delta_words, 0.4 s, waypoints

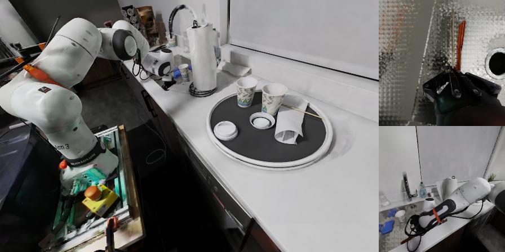R -254 613 1091, -19 96 21, 74 0 67, 4. Camera 477, -10 68 73, 99 15 0

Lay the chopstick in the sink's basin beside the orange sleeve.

R up 1 away 1 tipaway 0 close 4
